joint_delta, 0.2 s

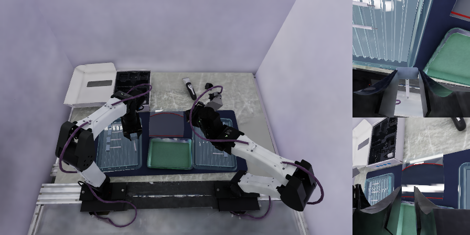R joints 45 63 46 -7 27 47, 288 -85 237, 90 27 -36, 3 -84 -54, 20. L joints -28 95 73 -69 -4 -40, 230 176 115, 2 6 -100, 23 -97 -5, 31. Camera -177 2 965, 52 -3 -86, -2 -100 3

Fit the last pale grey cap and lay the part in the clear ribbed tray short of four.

R416541668190421253501 L595399341584463225469
